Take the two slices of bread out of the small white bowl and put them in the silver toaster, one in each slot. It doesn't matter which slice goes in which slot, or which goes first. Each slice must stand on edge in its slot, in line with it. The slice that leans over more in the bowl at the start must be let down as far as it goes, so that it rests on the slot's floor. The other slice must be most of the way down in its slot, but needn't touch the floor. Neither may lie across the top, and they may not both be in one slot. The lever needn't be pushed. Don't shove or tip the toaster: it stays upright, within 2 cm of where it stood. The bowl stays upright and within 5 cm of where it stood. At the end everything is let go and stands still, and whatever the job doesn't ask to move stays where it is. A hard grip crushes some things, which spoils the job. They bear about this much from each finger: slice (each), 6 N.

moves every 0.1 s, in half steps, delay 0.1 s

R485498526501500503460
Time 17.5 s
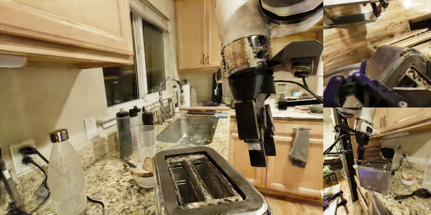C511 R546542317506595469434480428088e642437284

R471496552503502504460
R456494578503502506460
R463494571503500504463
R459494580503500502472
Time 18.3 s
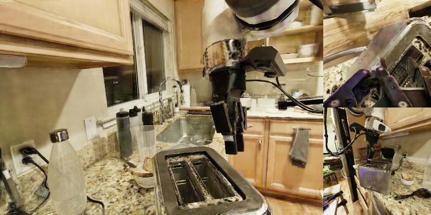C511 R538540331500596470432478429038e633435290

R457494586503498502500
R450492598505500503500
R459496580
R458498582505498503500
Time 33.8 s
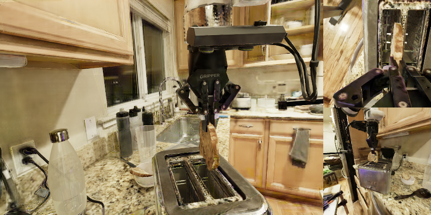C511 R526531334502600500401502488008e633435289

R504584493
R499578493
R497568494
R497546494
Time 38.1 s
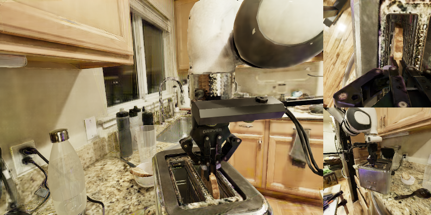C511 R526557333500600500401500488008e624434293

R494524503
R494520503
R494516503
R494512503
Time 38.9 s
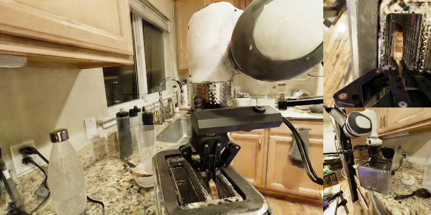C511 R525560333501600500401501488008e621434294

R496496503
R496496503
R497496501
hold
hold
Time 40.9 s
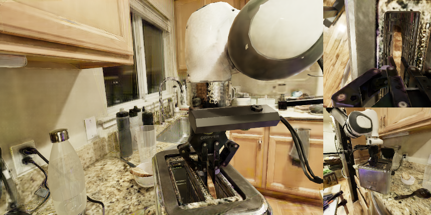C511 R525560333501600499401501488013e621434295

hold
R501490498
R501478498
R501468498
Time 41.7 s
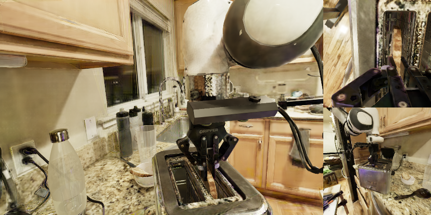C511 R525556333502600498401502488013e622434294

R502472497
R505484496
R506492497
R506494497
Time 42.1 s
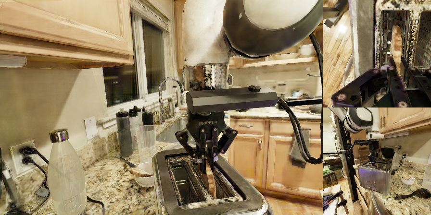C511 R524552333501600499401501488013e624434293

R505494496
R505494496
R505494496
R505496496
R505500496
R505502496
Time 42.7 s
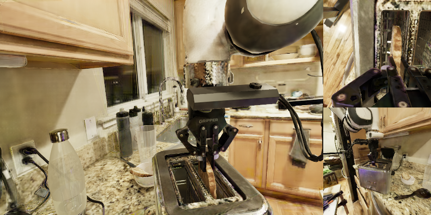C511 R524551333501600499401501488013e625434293

R504504497
R501504498
hold
hold
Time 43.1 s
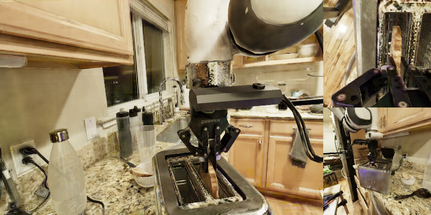C511 R525551333501600499401501488013e626434292

hold
hold
hold
hold
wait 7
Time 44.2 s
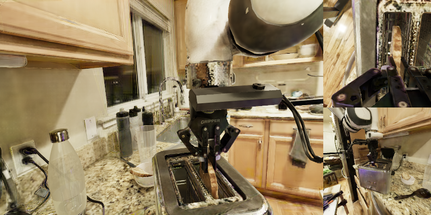C511 R525551333500600499401500488013e626434292

hold
R498506499
R498510499
R498512499
R498514499
R498512499
R498508499
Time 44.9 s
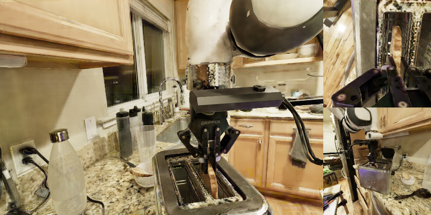C511 R525552333500600499401500488013e625434293

R498506499501502498505
R497506501501502498505
R497504501
R497504501
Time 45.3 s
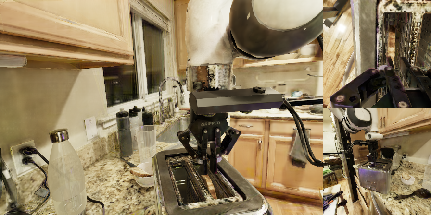C511 R525553333500600499401500488018e625434293

hold
hold
hold
R500498504
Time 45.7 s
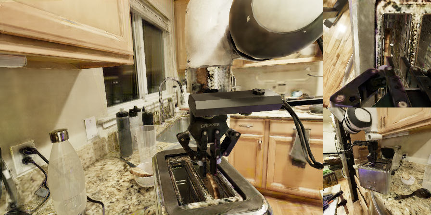C511 R525553332501600499401500489018e624434293

R500498504
R500498504
R500498504
R501498503
R503498504
R503498504
R503498502
R503498502
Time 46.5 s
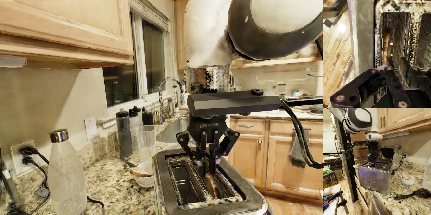C511 R524553333501600500401501488018e624434293

hold
hold
hold
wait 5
R500470504
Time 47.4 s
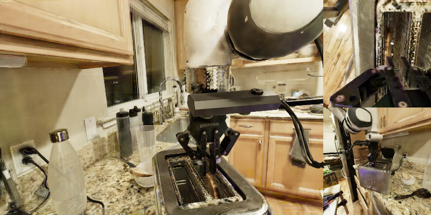C511 R525553333501600500401501489018e624434293

R499442511500498500500
R489434535502490501500
R483436559503482504500
R481452570501478503500
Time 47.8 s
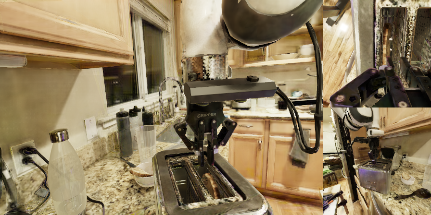C511 R523546336501600501401501487018e625434293

R477472581499474502500
R472486587500472500500
R466498593500468500500
R469504572498474499500
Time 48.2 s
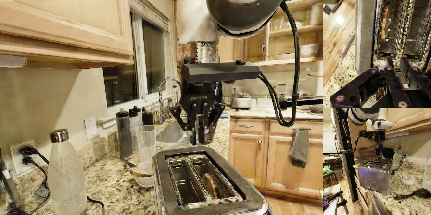C511 R521540348500600502403500476018e623434295

R466508573498474499540
R461510577501472498540
R457508588503468499540
R464510572503474499532
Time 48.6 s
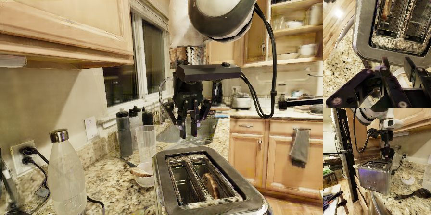C511 R517540359500600503406501465039e616434300

R459520573503474499523
R453530575503472499514
R445536582504470500505
R450534568503476502500
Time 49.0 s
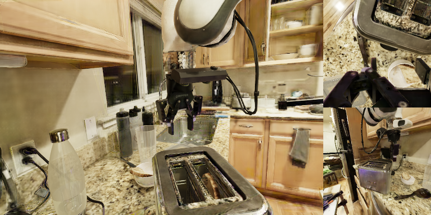C511 R513541367500600504410502457062e610436304

R445548565506476501500
R439558560508476502500
R434568561511476501500
R445558549508480502500
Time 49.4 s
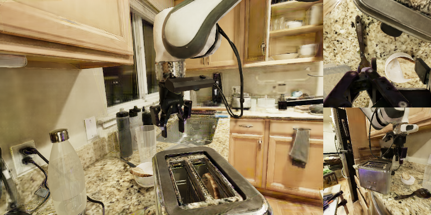C511 R507548376501600507415504448062e601439310

R443564544508482502500
R441570540510482503500
R435578542512480502500
R446566531510484503500
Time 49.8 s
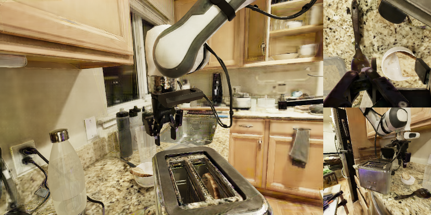C511 R501557382501599511418507443062e592443314

R437568527509482500500
R430568523509480500500
R422572525510478499500
R412574522507476495500
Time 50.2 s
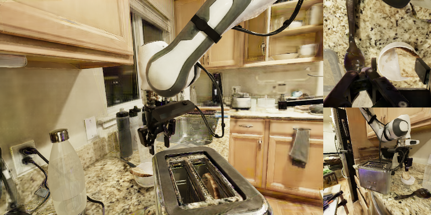C511 R496564385502599514421510439062e585447318

R410568518507474492500
R412558515504476493500
R432540510503480495500
R443530507502482492500
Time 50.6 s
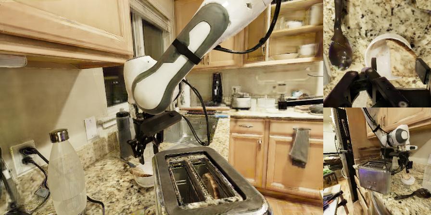C511 R484574387504598517428514432062e576455322

R451520505502484492500
R453516501500484491500
R455516498499484493500
R461518496499486493500
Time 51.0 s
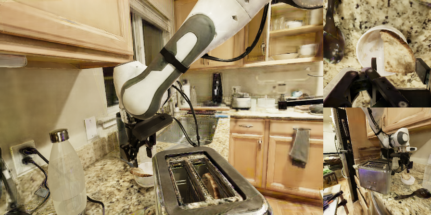C511 R479575387506598518431517429062e571460323

R464518498499486493500
R467518498501486494500
R467516498500486496500
R470516497500488496500
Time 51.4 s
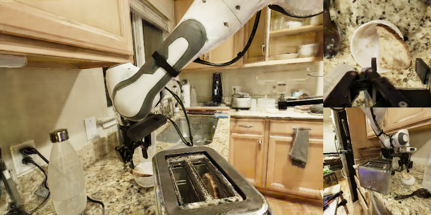C511 R476576387508598518434519427062e568463324

R477514496500490496500
R481512496499490497500
R484510496499490497500
R487510495499492497500
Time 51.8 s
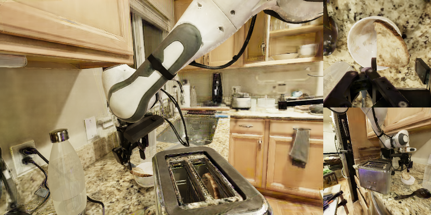C511 R474577388509598518435519426062e566465324

R490508494501492498500
R490510494500492500500
R492508493500494500500
R493506496
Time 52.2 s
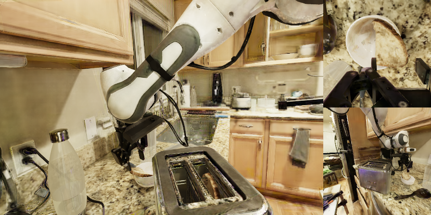C511 R474578387509598518437520425062e566465324

R496502500
R498500503
R500500504
R500500504
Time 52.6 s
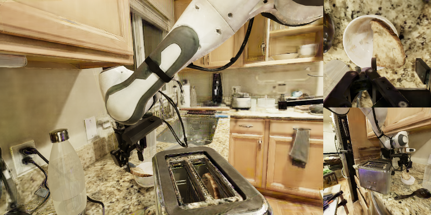C511 R473578387509598518438520424062e565466324

hold
hold
hold
hold
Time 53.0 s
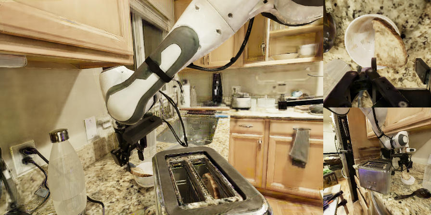C511 R473578387509598518438520424062e565466324

hold
hold
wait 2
R505516503497498494500
R509530508495496488500
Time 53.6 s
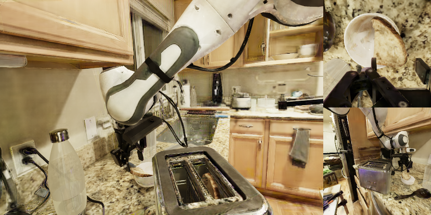C511 R473578387509598519438520424062e565467324

R510542510495496488500
R508546511496498491500
R507540508497500494500
R505530507
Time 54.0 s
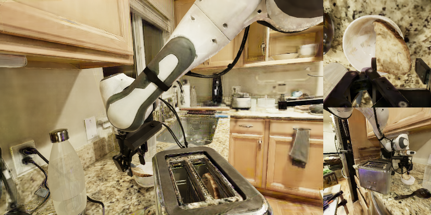C511 R474584388512598518440522423062e563469325

R501516507
R499504506
R500492512
R507484516
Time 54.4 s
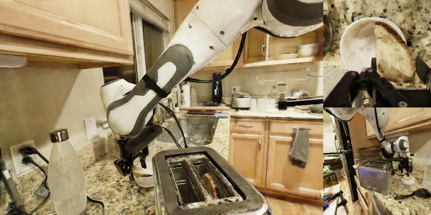C511 R475587389514598518440522423062e562471326

R510476519
R514470519
R519464520
R521460519
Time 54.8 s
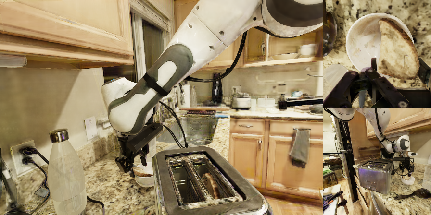C511 R475586392513597518440522423062e562471326

R526458519
R530458517
R529466509495500497500
R526474503495500497500
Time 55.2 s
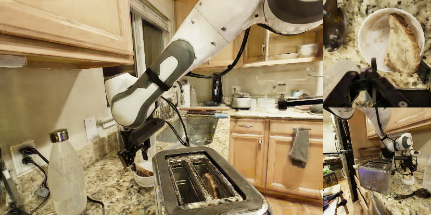C511 R477582396512598519440522423062e564470327

R523482497496500495500
R523484492496500495500
R521486491496502495460
R521486491496502495460
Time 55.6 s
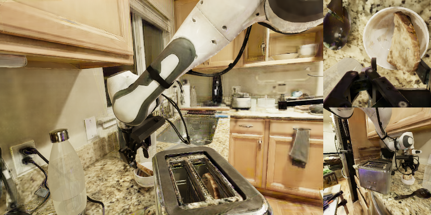C511 R477581397512598519440522423059e565469328

R521486491496502495461
R521486491496502495470
R518486492495500497480
R513490493497500498490
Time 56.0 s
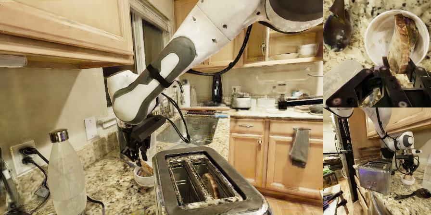C511 R479580397513597518440522423021e565469328

R508494493
R504500493
R499504493
R497504496
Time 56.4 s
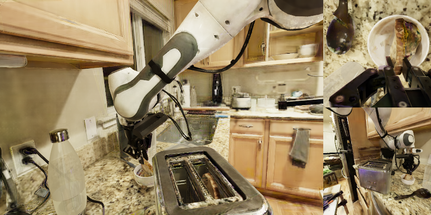C511 R480579396514598517440522423020e566467327

hold
R498500503
R498500503
R498500503
R498500503
R496500503
R496500503
R496500503
R496500503
R496500503
R496500503
R496500503
R496500503
R496500503
R496500503
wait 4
R499502502500500500488
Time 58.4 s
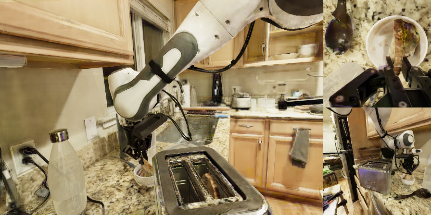C511 R480579396514598517440521423020e566467328

R499502502500500500488
R499502502500500500490
hold
hold
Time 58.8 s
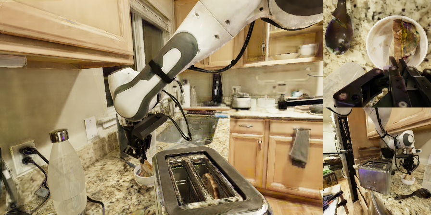C511 R480579396514598517440521423008e566467327

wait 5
R503486499505498507500
R506468497510496515500
R516440493512496520500
R530414487511496525500
R548378472509502517500
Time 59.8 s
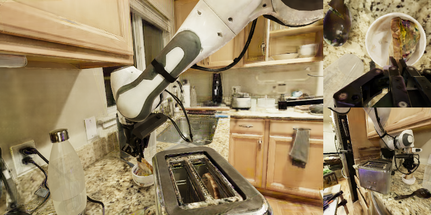C511 R476575397504598521440519422008e569463326

R561356461507506508500
R570344445505514498500
R575344432504522493500
R566390439502520492500
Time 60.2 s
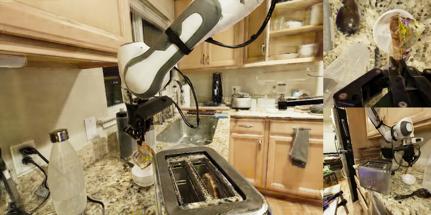C511 R480554394500597524437518424008e578453321

R566396436500524491500
R568396435501530489500
R574388425500538488500
R576378410500544488500
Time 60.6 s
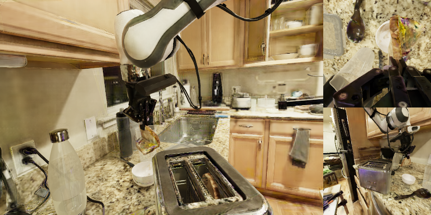C511 R485541387504597523431520430008e585446315

R574398404500544488500
R571422402500544488500
R567446405500542488500
R554472429499532490500
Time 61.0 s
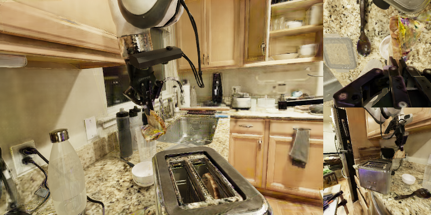C511 R492526374513597520420522444008e592442310

R553488426499532490500
R558498418499534490500
R562502402497538489500
R554500416498530492500
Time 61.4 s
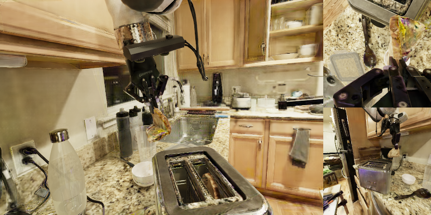C511 R497524363520597517413525457008e594440307

R554502411497530494500
R559506407495534493500
R563508400493536492500
R556506412495532493500
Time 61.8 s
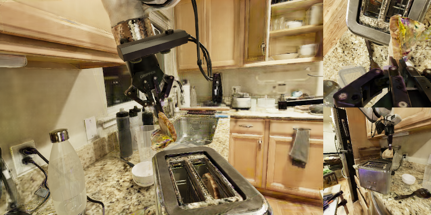C511 R501525353525596513409528468008e597439305

R552506419495528493500
R549504429496526495500
R548504435496524495500
R545502440496522495500
